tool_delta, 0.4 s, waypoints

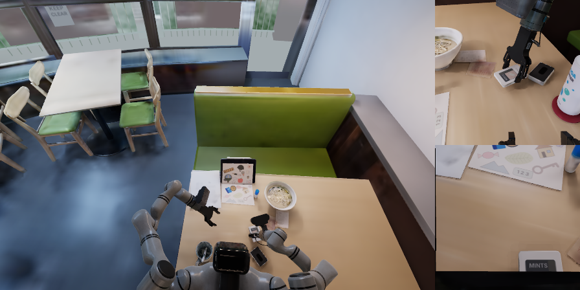R 260 1234 363, -9 94 34, 97 0 25, 62. L 19 1132 414, 68 71 -20, -29 1 -96, 64. Camera 1288, 2 76 65, 100 -2 0

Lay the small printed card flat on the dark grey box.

R442491477507499481459 L500500500500500500501
